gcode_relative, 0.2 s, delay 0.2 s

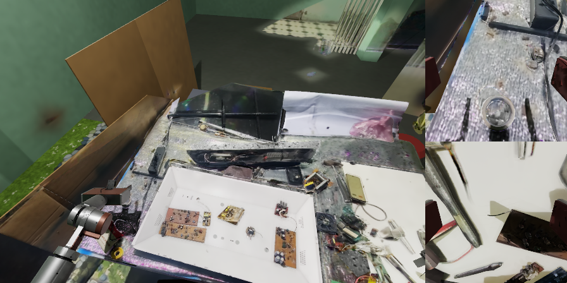R 251 -799 87, -1 -3 -100, 10 -99 3, 84. L 556 412 114, 74 0 -68, -1 -100 -1, 84. Base. Camera 62 -2 922, 70 -1 -72, -1 -100 0

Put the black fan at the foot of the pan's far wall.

T1 G91 G1 X49.8 Y66.4 Z-0.9 A0.5 B0.0 C17.6 S83.9
